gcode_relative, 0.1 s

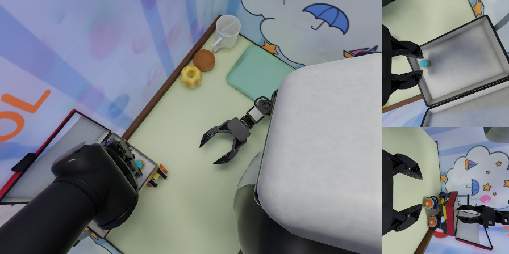R 189 2 99, 28 95 -17, 96 -28 0, 69. L 357 164 187, 0 0 -100, 91 -41 0, 32. Camera 200 85 871, 12 -17 -98, -82 -58 0

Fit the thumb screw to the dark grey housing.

T1 G91 G1 X0.0 Y0.0 Z0.0 A0.0 B0.0 C0.0 S70.5
T2 G91 G1 X0.5 Y0.9 Z0.2 A-0.4 B0.0 C8.6 S32.2
